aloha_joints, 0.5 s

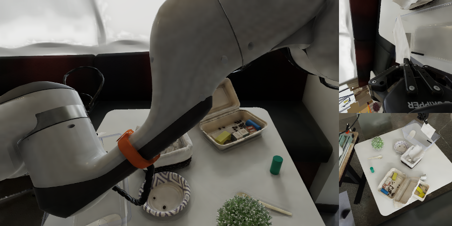R joints 23 61 21 -58 -74 112 13, 769 339 212, 58 -47 -67, -54 40 -74, 4. Camera 275 467 581, 56 -61 -56, -77 -64 -8
[0.403, 1.059, 0.374, -1.017, -1.293, 1.963, 0.224, 0.05]

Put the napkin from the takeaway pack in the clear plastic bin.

[0.405, 1.100, 0.350, -1.056, -1.323, 2.010, 0.299, 0.00]
